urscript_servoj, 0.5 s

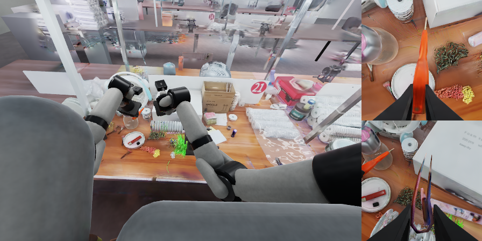R joints -6 -24 -29 -92 -7 69 7, 598 133 229, 61 30 -73, 44 -90 0, 26. L joints -24 25 -10 -89 0 75 -36, 609 274 172, 35 -12 -93, -33 -95 0, 14. Torso joints 701. Base. Camera 69 61 689, 70 -2 -71, 1 -100 4
servoj([-0.0963, -0.4104, -0.5146, -1.6014, -0.1288, 1.2123, 0.1218]) # right
rq_move(182) # right
servoj([-0.4183, 0.4397, -0.1672, -1.5540, -0.0072, 1.3104, -0.6293]) # left
rq_move(217) # left
set_torso([0.701])
set_base([0.000, 0.000, 0.0000])

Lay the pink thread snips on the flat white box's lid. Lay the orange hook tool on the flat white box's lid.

rq_move(219) # right
rq_move(255) # left
set_base([0.020, -0.014, 0.0000])
